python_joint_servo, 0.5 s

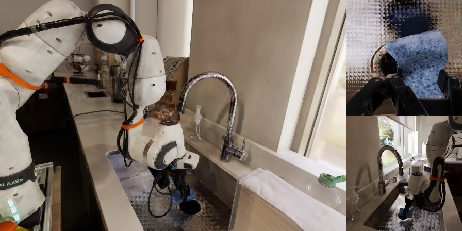R joints -8 44 -2 -128 -35 186 28, 546 -34 -124, 23 1 -97, 5 100 2, 49. Camera 171 -628 454, 44 84 -31, 89 -45 5
arm.servo_j([-0.144, 0.760, -0.037, -2.234, -0.618, 3.254, 0.495])
arm.gripper.move(0.049)

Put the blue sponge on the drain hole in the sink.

arm.servo_j([-0.219, 0.905, 0.006, -2.050, -0.630, 3.199, 0.426])
arm.gripper.move(0.009)
